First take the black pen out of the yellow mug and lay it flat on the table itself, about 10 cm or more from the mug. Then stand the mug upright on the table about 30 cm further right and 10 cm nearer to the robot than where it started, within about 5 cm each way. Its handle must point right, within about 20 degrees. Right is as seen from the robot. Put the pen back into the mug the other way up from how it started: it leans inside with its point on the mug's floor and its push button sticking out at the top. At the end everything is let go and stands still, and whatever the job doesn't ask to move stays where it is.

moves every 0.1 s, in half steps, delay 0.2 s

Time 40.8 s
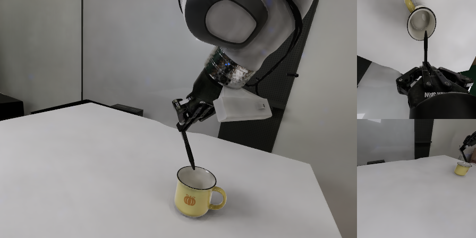C518 R508545368465583544419497442010e464420272

R507472531517492505491
R506472538514494505491
R511474535514496505491
R516476530514498505491
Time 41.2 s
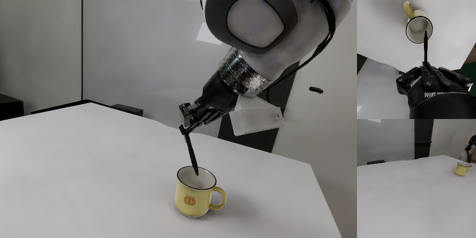C518 R509544363460579546422497437010e466420268

R520480526513500504491
R516486518509500502491
R510494509
R503498503
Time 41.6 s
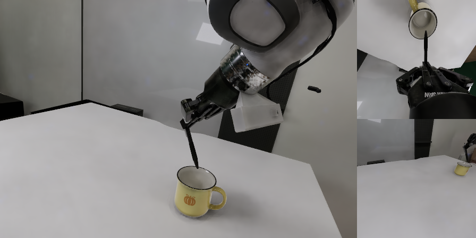C518 R510541367458576550423499436010e467421268

hold
hold
hold
hold
